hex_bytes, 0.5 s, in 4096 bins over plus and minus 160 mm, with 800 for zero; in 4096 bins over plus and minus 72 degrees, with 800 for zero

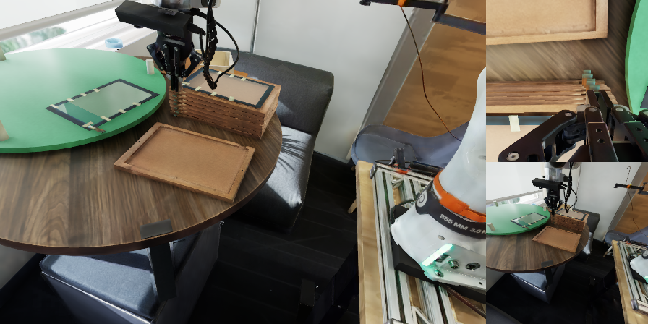R -123 300 612, 0 100 0, -94 0 33, 8. Camera 391, 8 65 76, 99 -12 0

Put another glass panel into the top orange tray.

80A800803802800802BFC
